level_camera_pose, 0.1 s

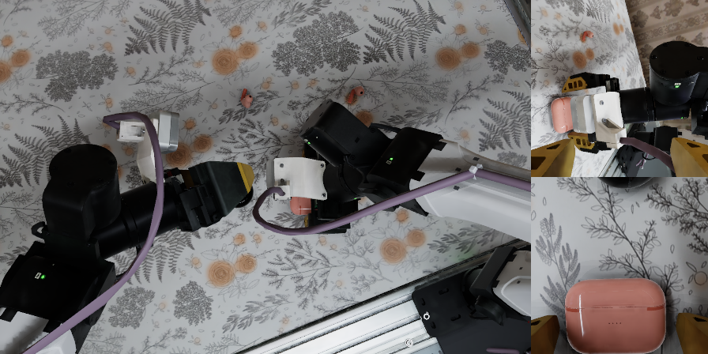R 73 742 126, -37 93 -1, -3 0 100, 74. L -35 577 117, 80 41 44, 50 -86 -9, 60. Camera 762, 1 98 20, 100 -1 0
R518685281463593499497500600074 L491644279580541544550414491060

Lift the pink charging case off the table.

R517686281462592499497500600074
